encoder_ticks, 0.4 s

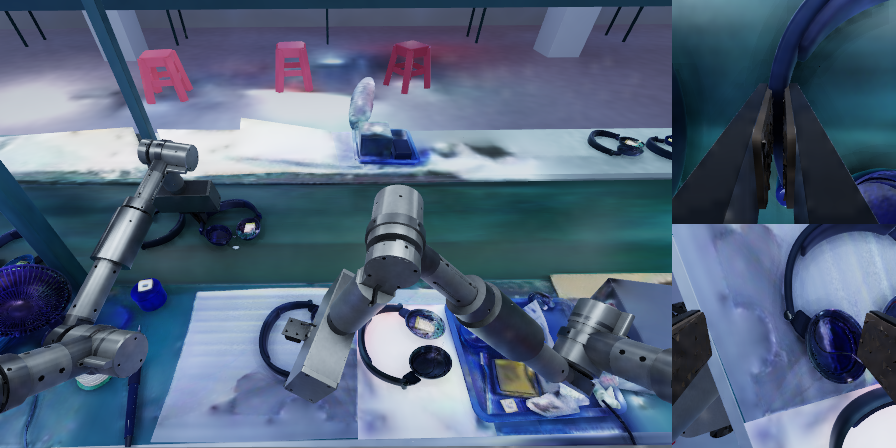R joints 145 -107 -118 -103 39 110 8, 310 51 119, 13 35 -93, 94 -33 1, 77. L joints 34 110 -115 -63 13 88 -11, 759 380 23, 37 3 -93, 4 -100 -1, 4. Torso joints 142. Base. Camera 81 0 623, 74 0 -68, 0 -100 0
3703,825,705,875,2488,3300,2141,77,2435,3296,742,1334,2193,3044,1925,4,142,0,0,2048

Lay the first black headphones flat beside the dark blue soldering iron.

3703,825,705,875,2488,3300,2141,78,2425,3294,741,1313,2191,3082,1923,0,142,0,0,2048
